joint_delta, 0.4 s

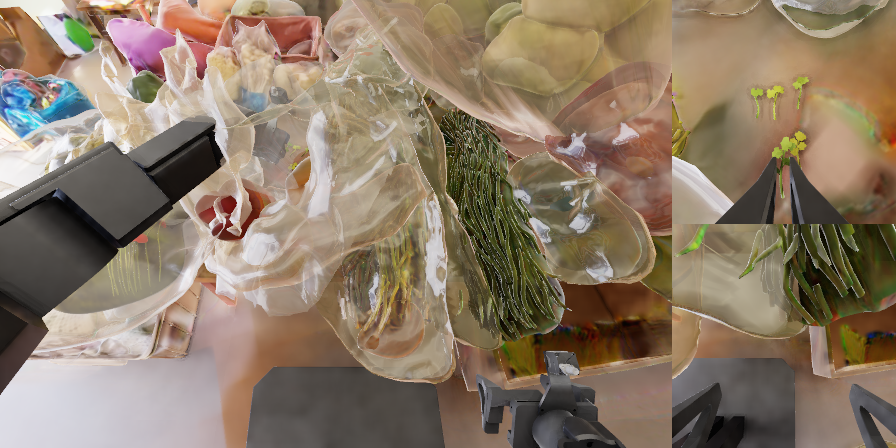R joints 51 8 -5 -123 -10 0 35, 237 -251 35, 61 0 -80, 0 -100 0, 99. L joints 46 -24 -58 60 52 -1 -50, 698 156 58, 42 -25 -87, -49 -87 2, 10. Torso joints 23. Base. Camera 219 26 566, 50 0 -87, 0 -100 0

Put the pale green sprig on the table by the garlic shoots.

R500500500500500500500499 L500528492411478469533499
